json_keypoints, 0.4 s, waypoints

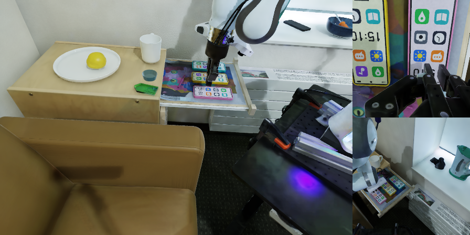R 458 71 30, 1 1 -100, -68 73 0, 17. Camera 99 624 490, 47 -51 -72, -69 -72 6
{"arm": {"points": [456.6, 69.8, 150.0, 470.7, 57.8, 30.0, 445.7, 84.9, 30.0]}}

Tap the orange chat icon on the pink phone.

{"arm": {"points": [453.9, 74.7, 125.9, 458.4, 67.7, 5.8, 445.0, 82.5, 6.1]}}
